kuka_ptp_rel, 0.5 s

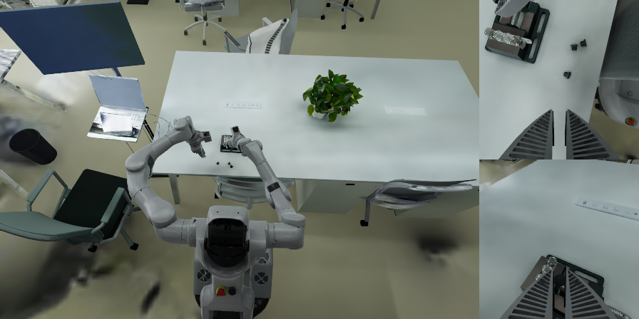R joints -15 -3 -31 -79 32 -62 -15, 713 43 101, 64 29 -71, 41 -91 0, 16. L joints -27 48 86 -89 -16 53 -66, 566 204 118, 4 -16 -99, -97 -26 0, 18. Camera -189 -41 1448, 48 1 -88, 4 -100 1

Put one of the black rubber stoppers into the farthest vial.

R: PTP_REL {A1 6.10, A2 7.77, A3 -0.44, A4 14.41, A5 -0.06, A6 6.42, A7 -4.79}
R: GRIP(9.8)
